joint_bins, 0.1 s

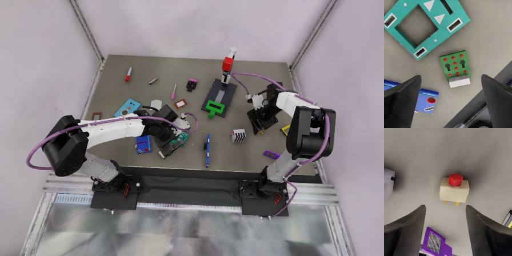R joints -4 94 58 -46 -8 -34, 278 -318 44, 13 14 -98, 51 -86 -5, 56. L joints -47 79 44 -35 3 10, 172 116 52, 18 -29 -94, -84 -54 1, 87. Camera -192 -1 869, 49 1 -87, 4 -100 2

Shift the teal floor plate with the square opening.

128 128 128 128 128 128 164 131 133 135 123 134 144 255
